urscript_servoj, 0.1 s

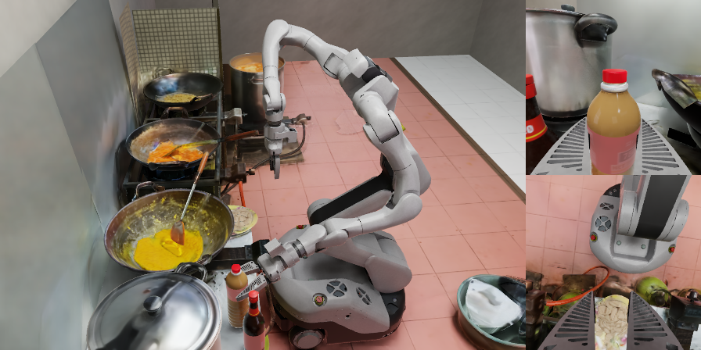R joints 70 -41 -136 -135 -8 11 56, 305 -105 244, -1 0 -100, -15 99 0, 59. L joints 82 18 -15 -111 -27 8 14, 518 503 202, 90 35 -26, 36 -93 1, 82. Camera 534 1568 1382, -9 -82 -56, -99 11 0
servoj([1.2243, -0.7082, -2.3735, -2.3569, -0.1322, 0.1985, 0.9761]) # right
rq_move(130) # right
servoj([1.4252, 0.3144, -0.2698, -1.9317, -0.4782, 0.1321, 0.2391]) # left
rq_move(80) # left

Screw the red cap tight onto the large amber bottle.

servoj([1.2249, -0.7076, -2.3746, -2.3568, -0.1318, 0.1984, 0.9755]) # right
rq_move(127) # right
servoj([1.3407, 0.3159, -0.2575, -1.8797, -0.4722, 0.1608, 0.2681]) # left
rq_move(163) # left
